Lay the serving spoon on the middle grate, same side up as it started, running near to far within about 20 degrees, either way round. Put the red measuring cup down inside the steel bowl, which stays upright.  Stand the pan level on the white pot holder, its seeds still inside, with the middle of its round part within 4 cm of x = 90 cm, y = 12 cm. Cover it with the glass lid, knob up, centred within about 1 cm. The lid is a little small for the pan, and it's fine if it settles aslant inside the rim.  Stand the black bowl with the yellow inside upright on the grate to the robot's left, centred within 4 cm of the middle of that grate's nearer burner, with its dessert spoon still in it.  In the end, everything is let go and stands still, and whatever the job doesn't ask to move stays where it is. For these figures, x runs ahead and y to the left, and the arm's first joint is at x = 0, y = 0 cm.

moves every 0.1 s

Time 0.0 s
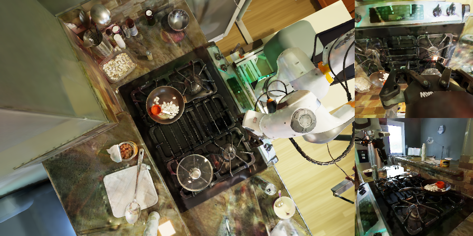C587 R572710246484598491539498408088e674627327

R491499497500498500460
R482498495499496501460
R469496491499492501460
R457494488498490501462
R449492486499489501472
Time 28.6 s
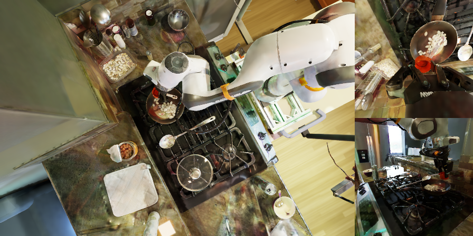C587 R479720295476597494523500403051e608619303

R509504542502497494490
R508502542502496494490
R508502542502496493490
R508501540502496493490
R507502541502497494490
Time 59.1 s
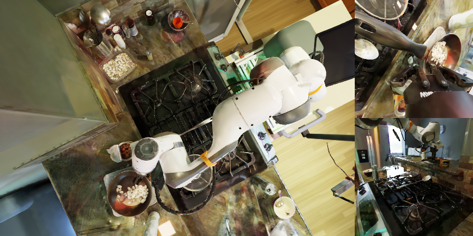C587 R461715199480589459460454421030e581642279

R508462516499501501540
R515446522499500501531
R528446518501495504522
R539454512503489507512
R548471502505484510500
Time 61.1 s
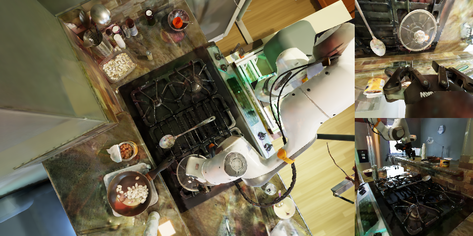C587 R516710194470589465550484415065e618617292

R526513509503484513500
R522509507502486511500
R518504505501488510500
R515503504500489510500
R513501503500490509500
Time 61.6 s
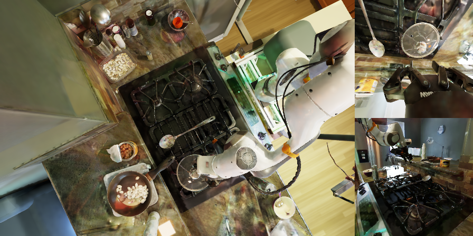C587 R524717197468588465563493423065e621616294

R510499502499491508500
R508497501499492508500
R507496500498493508500
R507496500498494507500
R507496500499494507500
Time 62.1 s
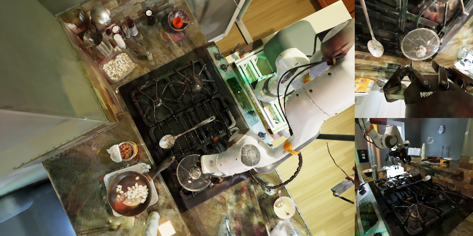C587 R528721198466587465568497427065e622616295

R506495499499494507500
R504493499498495506500
R502491498497496505500
R500489498497497505500
R499488497497498504500
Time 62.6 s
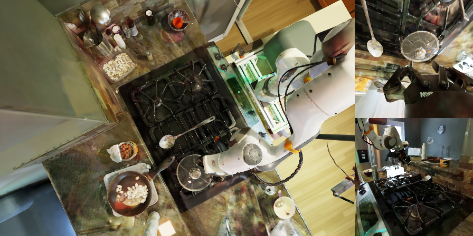C587 R529722199466587465571499429065e623616295

R499488497497498504500
R499489497497498504500
R500491498497498503500
R501494499498499502500
R501497500
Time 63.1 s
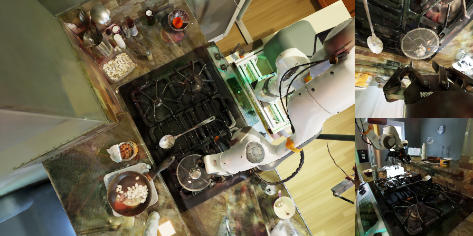C587 R529719198463585462572501431065e624616296

hold
hold
hold
hold
hold
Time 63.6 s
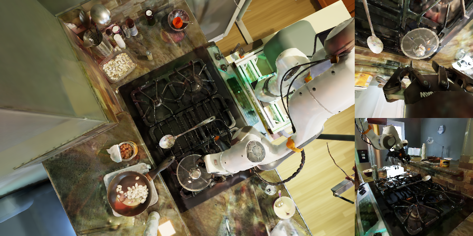C587 R529719198463585462572500431065e624616296

hold
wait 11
R496509496500500500506
R493517493500500500506
R488528489
R485533487
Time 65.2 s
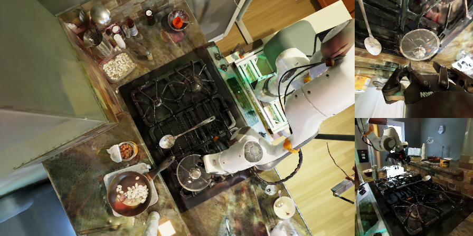C587 R529723197464585462572500431072e622616294

R485528488
R484525489
R485521491
R486518493
R487516494
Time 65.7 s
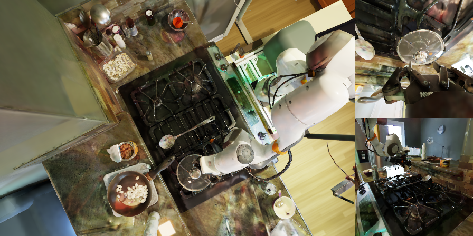C587 R527733195464585462573500431072e614619289

R488512495
R490509495
R492508495
R493508495
R493508495
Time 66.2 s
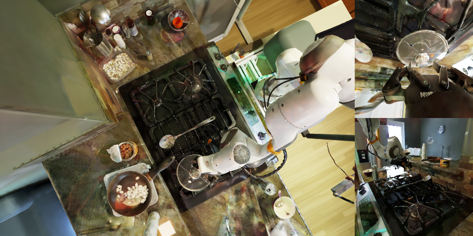C587 R525737194464585462573500431072e611621286

R493508495
R493505496
R493502496
R494500497
R494498497
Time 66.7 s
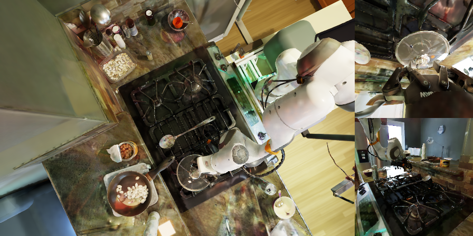C587 R525739193464585462573500431072e609622285

R494498498
R494498498
R495499498
R497500498
hold
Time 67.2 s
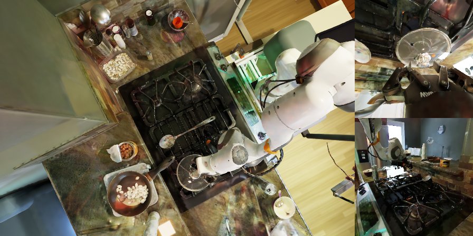C587 R523739193463585462572500431072e609622285

hold
hold
hold
hold
R500500501500500500460
R500500501500500500460
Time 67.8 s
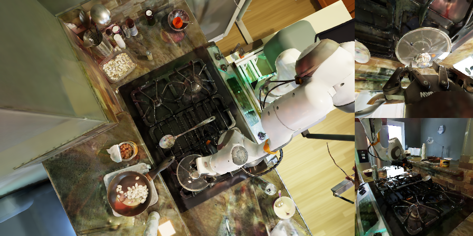C587 R523739193463585462572500430063e608622284

R500500501500500500460
R500500501500500500460
R500500501500500500460
R500500501500500500460
R500500501500500500460
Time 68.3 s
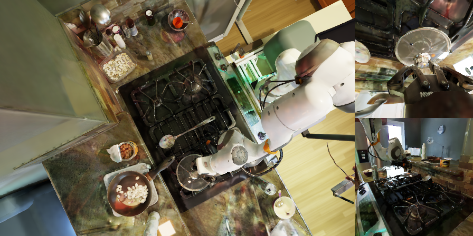C587 R523739192463585462572500430043e609622285

R500500501500500500460
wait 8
R501490501
R501480501
R501462501
R502444500
R503428500
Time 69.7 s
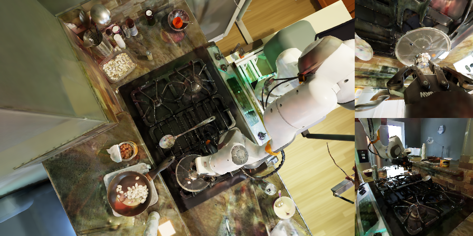C587 R522733193463585462571499430043e611621287

R505418499501501500490
R506416500501502500490
R507418501501503500490
R507421501501504500490
R506423501501505499490
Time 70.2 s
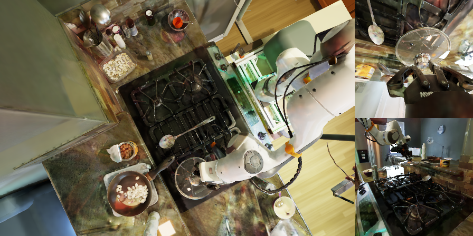C587 R522708193461584463569501428043e622616295

R497429500500506499490
R487435500500506499490
R473453500500506499490
R463469500500506498490
R457482499500505498490
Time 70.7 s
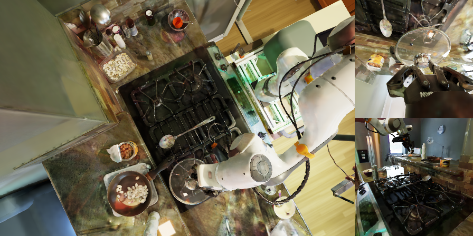C587 R515690195458584466564501423043e625616297

R452490496500505498490
R450493494500504498490
R449493493501503499490
R448492491501503499490
R448490490501503500490
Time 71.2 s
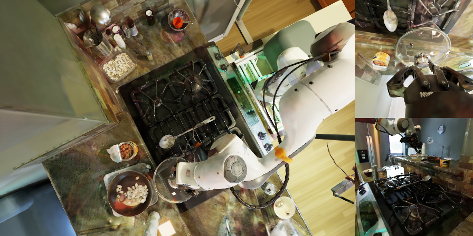C587 R498691196457585468558499419043e614619292

R448490488
R448490487502501500490
R448490485
R447490482
R448490480
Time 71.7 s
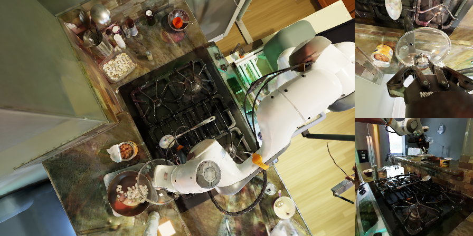C587 R480691194456585470556499417043e602625286

R451491478
R462491480
R467490481
R472489483
R475488485
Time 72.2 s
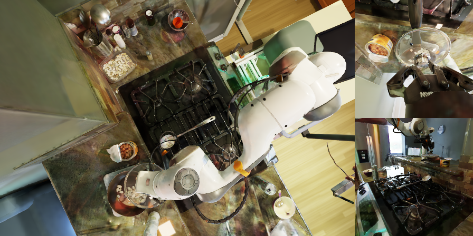C587 R467692190456585470556500417043e592633280

R478488487
R483489488
R486489489
R488489490
R489489490
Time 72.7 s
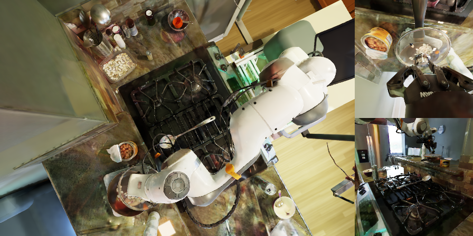C587 R462692188456585470556500417043e587637277

R490489491
R490489491
R493489492
R496489493
R498489494
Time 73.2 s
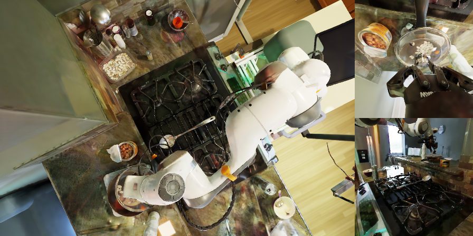C587 R459692187456585470556500417043e584640276

R500489495
R501489495
R501489495
R502490495
R502493495
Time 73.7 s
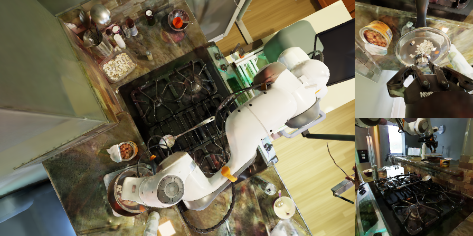C587 R458690186456585470557501418043e584641275

R501497496
R500501498
R499502500
R499502501
hold
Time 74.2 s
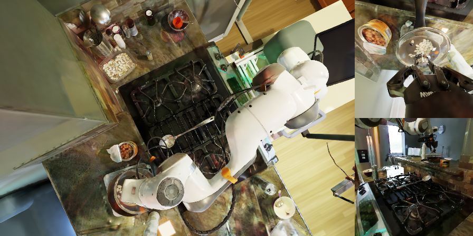C587 R458690185457585471557501418043e583642274

hold
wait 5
R495501496
R488502492
R479506486
R473510482
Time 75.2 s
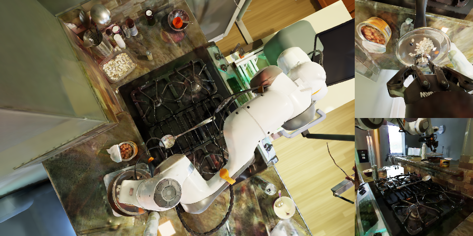C587 R456690184457585470557501418043e582645273

R474511482
R478515485
R482517488
R486516492
R489514494
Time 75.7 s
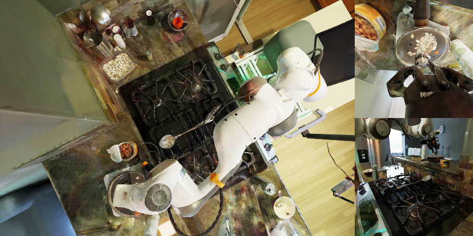C587 R451695179457585470558500418043e576655268

R492511497
R494509498
R495509499
R496509500
R496510500
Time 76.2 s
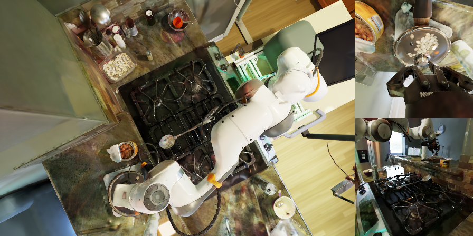C587 R450699179457586470558500418043e575658267

R496508500
R496506500
R496503500
R496502500
R497501500
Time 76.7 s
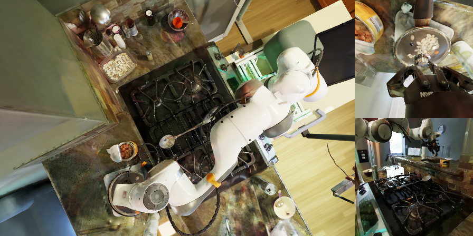C587 R449700179457586471558501418043e574659267

R497501500
hold
hold
hold
hold
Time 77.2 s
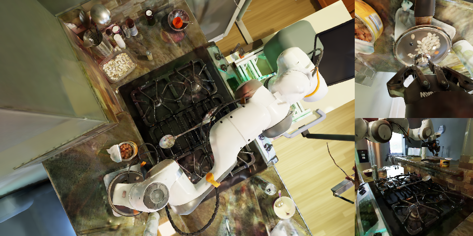C587 R448700179457585470557501418043e574659267

hold
R502500501499501500523
R502499501499501500523
R506491504500501499523
R512485509501501498516
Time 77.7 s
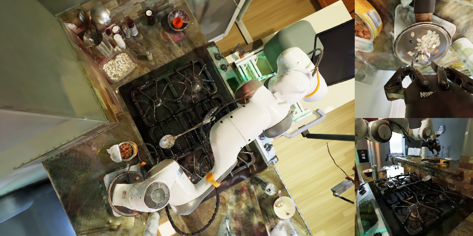C587 R448698178455584469557500418063e575658268

R525476514501502496506
R538470519502503495500
R550480520503506492500
R559492520504509489500
R562505519505511487500
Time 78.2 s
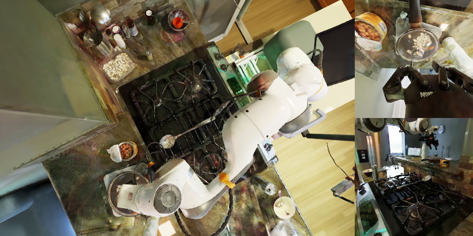C587 R458687180456585470554497416066e582646271

R564513519506511487500
R563515520507512487500
R561514520507512488500
R561513520507512488500
R561512519507512488500
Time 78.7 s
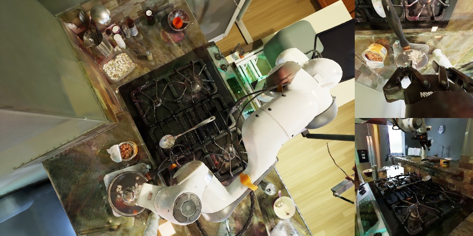C587 R477689183465591476542493410066e592635274

R559511518507511489500
R559511516508512489500
R558512513508512490500
R556512512508512490500
R555513508508512490500
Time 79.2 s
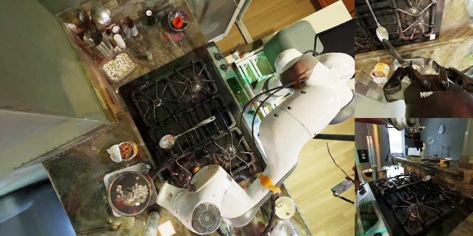C587 R496691183475595483529491405066e600629277

R555513507508512490500
R553512505508511491500
R553513501507511491500
R553513499507512491500
R551513497507511491500
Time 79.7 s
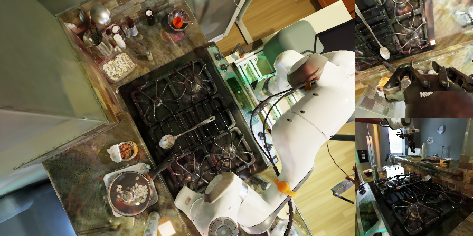C587 R513695181484598490516492402066e605626277

R552514495507511490500
R553514493506511490500
R551513492506511490500
R552513491506512490500
R553513491506512489500
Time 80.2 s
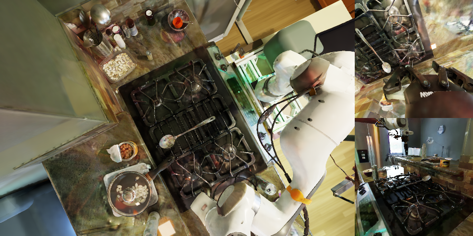C587 R529699176493600495503495400066e608626275

R551513491506511489500
R551513490506511489500
R551514489506511489500
R549515488506511490500
R550516488506511490500
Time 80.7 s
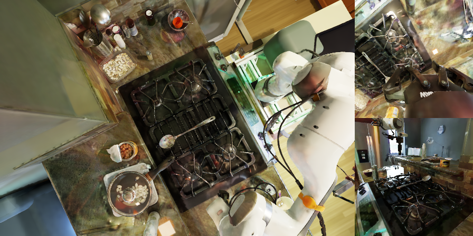C587 R547702171504600498490498401066e610626273

R550516487506512489500
R549516488506511489500
R549515488506511489500
R549515488507511489500
R549515488507511490500
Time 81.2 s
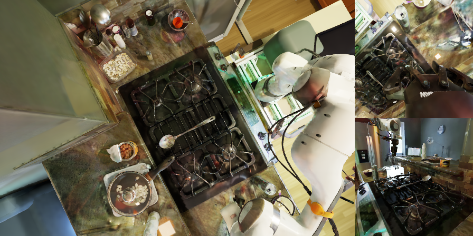C587 R563706165516599499477503403066e611627270

R549515488507511490500
R550515488507511490500
R549514489506511489500
R550514489506511489500
R550514489507511489500
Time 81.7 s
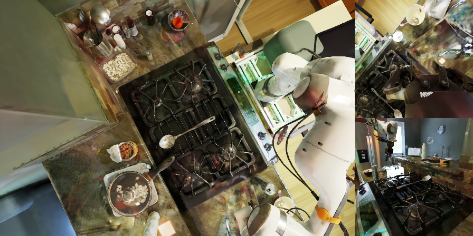C587 R580710160527596499465509407066e612628268

R549514489507510490500
R549514487507510490500
R550515487506510490500
R549514487506510490500
R548517485506511490500
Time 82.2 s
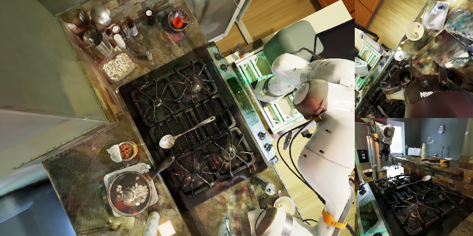C587 R597714155538593500456518412066e613629265

R547519483505511490500
R545521482505511490500
R542526481505511490500
R539531479505512490500
R536532479505511490500
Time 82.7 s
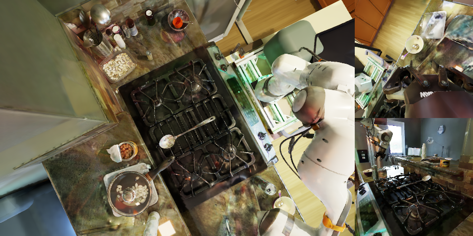C587 R611721148548587497447526419066e614632261

R526525485504508493500
R521524486504507494500
R518521487504506494500
R518520487504506494500
R517519488503505495500
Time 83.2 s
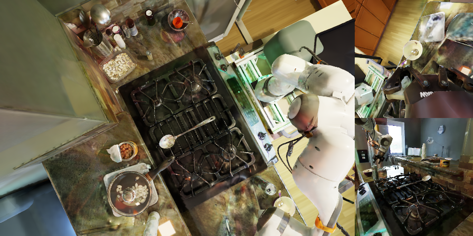C587 R617728144554584494443532425066e613635257

R515517489503505495500
R513513491503503496500
R512511492503503497500
R512510492502503497500
R512510491502503497500
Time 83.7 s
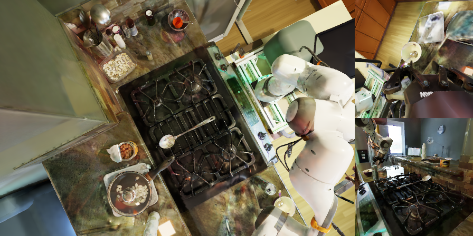C587 R619732142556583493441534427066e612637256

R513511491502502496500e493511492
R513511492503502496500
R511509494503502497500
R508506495503501497500
R506503495502501498500
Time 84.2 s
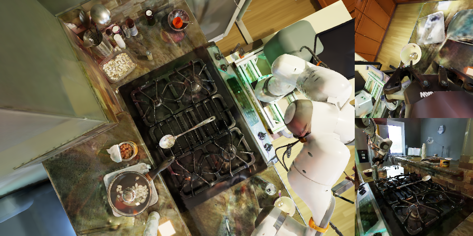C587 R621735141557582493440535428066e612638254

R506502496
R506501496
R506501496
R505502496
R502502497
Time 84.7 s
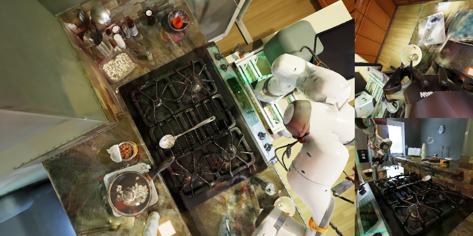C587 R622735140558581493440537429066e611639254

R500502498
hold
hold
R499499502
R500499503
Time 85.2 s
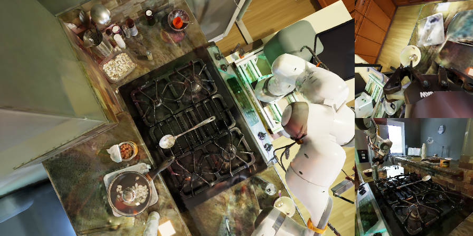C587 R622736139558581492439537430066e610640253

R500499504
R500499503
R500499503
R500499502
hold
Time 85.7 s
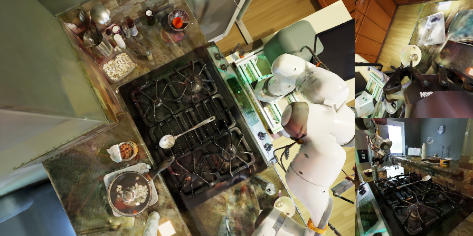C587 R622735139558581493440537429066e610640253

hold
R505506499500500500474
R511513496500500500474
R519524494500500500478
R524531491500500500488
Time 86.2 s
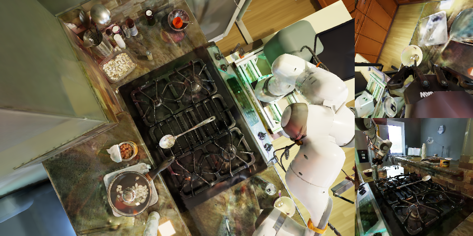C587 R625738140559580495441539429041e611641252

R520529490
R518528490
R514524491498502502500
R512521492498502502500
R511519493498502502500
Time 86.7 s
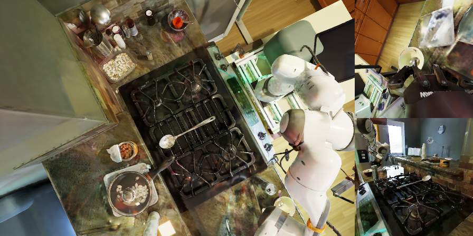C587 R631746138559580496442540429040e611644249

R509516495498502501500
R508515496498502501500
R507514496498502501500
R507514496498502502500
R508514496498502502500
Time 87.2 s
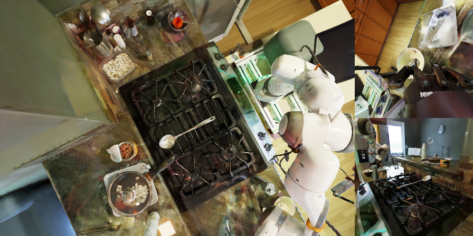C587 R633749137560580496442540429040e612646247

R508513497498502502500
R506511497498502501500
R504509498498502501500
R502507498498502501500
R502506497497502501500
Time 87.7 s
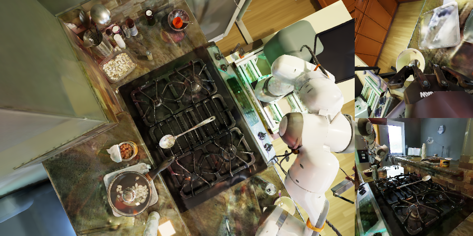C587 R634751137559580497442540429040e612646247

R502505497497502501500
R502505497497502501500
R502504499
R502502500
R502500501
